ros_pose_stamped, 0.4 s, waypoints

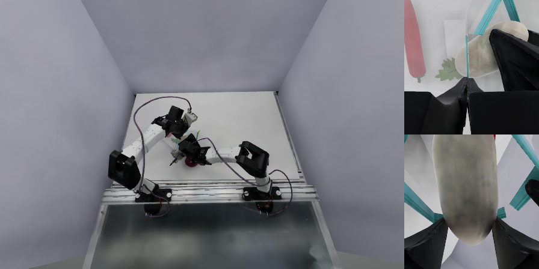R 309 84 107, 77 32 -55, 42 40 82, 51. L 315 144 148, 41 -28 -87, -71 -70 -11, 1. Camera -152 13 951, 50 1 -87, -1 -100 -2
right_pose: {position: {x: 0.3087, y: 0.0843, z: 0.1065}, orientation: {x: 0.410, y: 0.780, z: 0.365, w: 0.302}}
right_gripper: {position: 0.0514}
left_pose: {position: {x: 0.3153, y: 0.1438, z: 0.1477}, orientation: {x: 0.886, y: -0.386, z: 0.253, w: 0.050}}
left_gripper: {position: 0.0014}

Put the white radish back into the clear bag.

right_pose: {position: {x: 0.3149, y: 0.1002, z: 0.0925}, orientation: {x: 0.424, y: 0.774, z: 0.382, w: 0.274}}
right_gripper: {position: 0.0376}
left_pose: {position: {x: 0.3144, y: 0.1442, z: 0.1486}, orientation: {x: 0.885, y: -0.387, z: 0.254, w: 0.050}}
left_gripper: {position: 0.0000}
